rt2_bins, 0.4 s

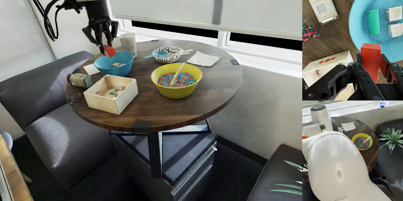R 565 37 144, -5 -1 -100, 100 -2 -5, 33. Camera 235 -583 379, 52 62 -60, 71 -70 -10

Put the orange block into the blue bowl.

0 156 154 99 129 121 152 254
